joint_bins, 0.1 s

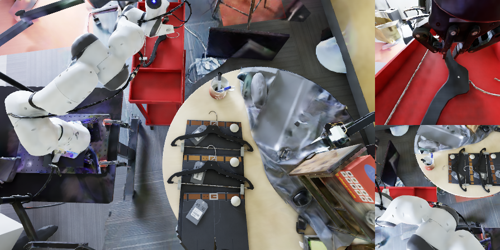R joints 33 72 35 -73 -29 148 -38, 380 697 -5, -8 34 -94, 97 23 1, 25. Camera 559 -212 1197, 0 24 -97, 100 0 0

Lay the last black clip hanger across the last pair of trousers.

125 118 124 114 127 136 144 0
